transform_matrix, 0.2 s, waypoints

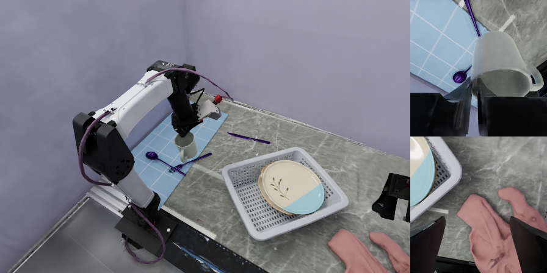R 267 -319 233, 65 11 -76, 18 -98 1, 86. L 262 304 211, 21 -16 -96, -80 -59 -7, 7. Camera -120 6 703, 60 33 -73, 48 -88 -1
right matrix: 0.742 0.178 0.646 0.267 0.143 -0.984 0.107 -0.319 0.655 0.012 -0.756 0.233; gripper: 0.086
left matrix: 0.562 -0.801 0.208 0.262 -0.787 -0.595 -0.163 0.304 0.254 -0.073 -0.964 0.211; gripper: 0.007

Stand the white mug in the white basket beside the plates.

right matrix: 0.741 0.190 0.645 0.267 0.152 -0.982 0.115 -0.319 0.655 0.012 -0.756 0.234
left matrix: 0.637 -0.747 0.191 0.251 -0.720 -0.665 -0.198 0.241 0.275 -0.012 -0.961 0.221; gripper: 0.000
